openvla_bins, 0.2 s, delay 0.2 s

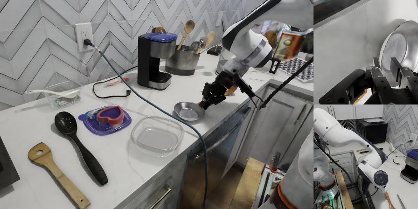R 205 5 846, -61 77 20, -70 -40 -59, 23. Camera 476, 6 -85 -53

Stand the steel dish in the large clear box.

128 128 128 127 127 128 67
